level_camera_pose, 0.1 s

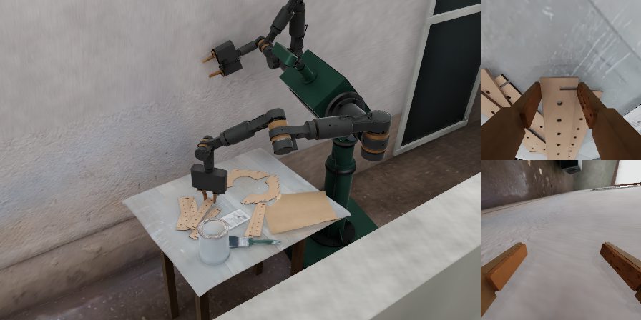R -148 857 2004, -88 35 -32, -33 -94 -11, 72. L -123 1193 1462, -1 100 2, 94 2 -34, 33. Camera 1224, 0 56 83, 100 0 0
R463714751412535468467406489072 L469798615499600502594502466033

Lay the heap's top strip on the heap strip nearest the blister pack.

L475798608500600503591501458000
